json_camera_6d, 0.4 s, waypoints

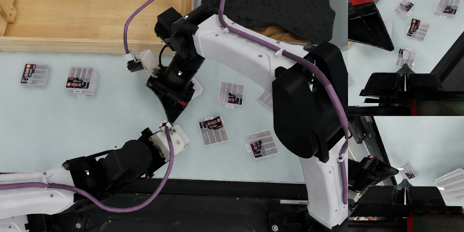R -9 1 682, -46 65 61, 26 -55 79, 0. L -24 69 684, 61 -36 71, 59 80 -11, 0. Camera 708, -1 -36 -93
{"right": {"position": [-0.009, 0.001, 0.682], "rotation": [-0.850, -0.521, -0.078, 0.264, -0.550, 0.792], "gripper": 0.000}, "left": {"position": [-0.024, 0.069, 0.684], "rotation": [0.524, -0.488, -0.698, 0.594, 0.797, -0.110], "gripper": 0.000}}

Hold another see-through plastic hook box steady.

{"right": {"position": [-0.010, 0.015, 0.702], "rotation": [-0.861, -0.507, -0.048, 0.261, -0.521, 0.813], "gripper": 0.000}, "left": {"position": [-0.020, 0.074, 0.685], "rotation": [0.511, -0.491, -0.706, 0.591, 0.797, -0.127], "gripper": 0.000}}
